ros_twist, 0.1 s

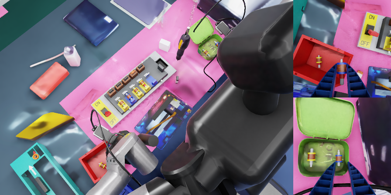R 250 -429 74, 46 -32 -83, -10 -95 30, 27. L 272 270 133, 45 8 -89, 24 -97 4, 20. Camera 62 298 1150, 23 -24 -94, -73 -69 0

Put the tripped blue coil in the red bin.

right_twist: {linear: {x: 0.000, y: 0.000, z: 0.000}, angular: {x: 0.00, y: 0.00, z: 0.00}}
right_gripper: {position: 0.027}
left_twist: {linear: {x: -0.069, y: 0.214, z: -0.010}, angular: {x: 0.14, y: -0.27, z: 0.12}}
left_gripper: {position: 0.000}
